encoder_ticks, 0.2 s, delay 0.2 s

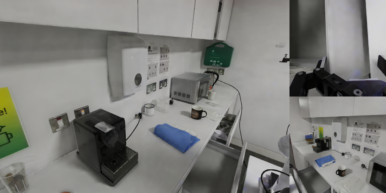R joints -47 -13 129 -161 -47 137 45, 168 230 -98, 58 -40 -71, -77 1 -64, 88. Camera 230 783 594, 60 -72 -35, -76 -64 0
1517,1897,3516,220,1513,3609,2564,88

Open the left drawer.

1530,1936,3556,210,1589,3578,2522,88
